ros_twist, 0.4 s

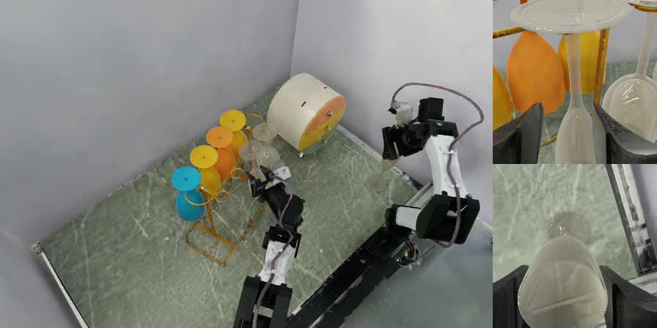R 166 -448 187, 55 -18 -82, -33 -95 -1, 53. L 353 -23 282, 97 -20 12, -21 -98 5, 38. Camera -65 369 1153, 43 -37 -82, -65 -76 0

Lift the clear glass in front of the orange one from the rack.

right_twist: {linear: {x: 0.000, y: 0.001, z: -0.008}, angular: {x: 0.00, y: 0.00, z: 0.00}}
right_gripper: {position: 0.038}
left_twist: {linear: {x: 0.022, y: -0.007, z: -0.004}, angular: {x: 0.00, y: 0.01, z: 0.00}}
left_gripper: {position: 0.038}
